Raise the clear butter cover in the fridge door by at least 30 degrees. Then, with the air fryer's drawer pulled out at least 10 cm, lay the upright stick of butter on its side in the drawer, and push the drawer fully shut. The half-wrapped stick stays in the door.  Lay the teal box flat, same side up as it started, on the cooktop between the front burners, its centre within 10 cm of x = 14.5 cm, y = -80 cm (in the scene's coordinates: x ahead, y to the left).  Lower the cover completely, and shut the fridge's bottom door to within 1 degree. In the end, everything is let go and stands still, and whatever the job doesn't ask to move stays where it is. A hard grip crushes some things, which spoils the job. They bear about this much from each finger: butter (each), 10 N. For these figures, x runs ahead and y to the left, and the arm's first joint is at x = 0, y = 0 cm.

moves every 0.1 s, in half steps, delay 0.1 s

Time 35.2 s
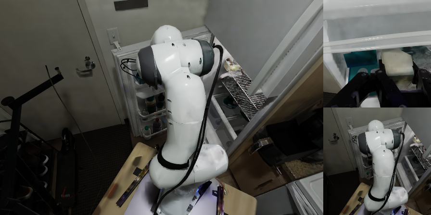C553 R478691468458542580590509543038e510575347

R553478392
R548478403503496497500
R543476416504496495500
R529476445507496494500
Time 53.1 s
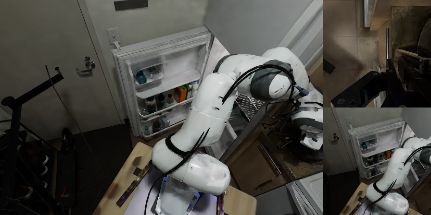C553 R663706352501597523596493528018e560581341

R340488443483408474540
R332486447483402472537
R328488467485398472528
R329490484487396473519
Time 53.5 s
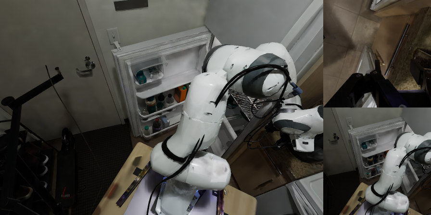C553 R648706344508599512575486564054e549572336

R334492516491394475509
R338494542493392474500
R338494574495392474500
R338494596495392474500
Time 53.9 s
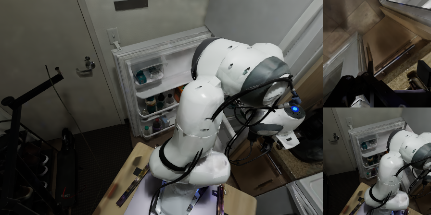C553 R633706345517598509541485590068e541563326

R328494620495392474500
R321494632495394474500
R314494638496398477500
R311494635498404478500
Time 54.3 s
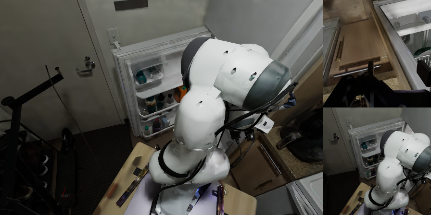C553 R610704366526595517485487598068e534560319

R312494627499410480500
R313494620500414483500
R312494611500420485500
R312494607502424486500
